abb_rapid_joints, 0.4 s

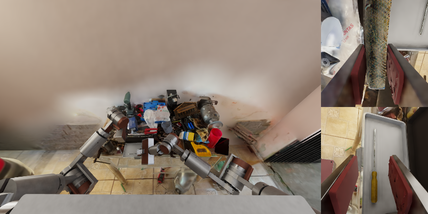R joints 132 -99 -145 -64 38 57 -49, 412 156 110, 27 59 -76, 93 5 36, 29. L joints -111 -92 126 -94 -6 104 50, 529 273 141, 16 1 -99, -99 -5 -16, 17. Torso joints 364. Base. Camera 61 0 881, 73 1 -68, 0 -100 -1
T_ROB_R: MoveAbsJ [132.3,-99.5,-144.8,-64.0,38.4,57.4,-48.6], vmax, fine, tool0;
T_ROB_R: g_MoveTo 28.7;
T_ROB_L: MoveAbsJ [-110.9,-91.5,126.4,-93.5,-5.6,104.2,49.7], vmax, fine, tool0;
T_ROB_L: g_MoveTo 17.1;
Set_torso [363.9];
Set_base [0.0,0.0,0.0];

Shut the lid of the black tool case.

T_ROB_R: MoveAbsJ [132.3,-98.8,-143.9,-68.5,37.5,61.1,-46.7], vmax, fine, tool0;
T_ROB_R: g_MoveTo 40.2;
T_ROB_L: g_MoveTo 3.2;
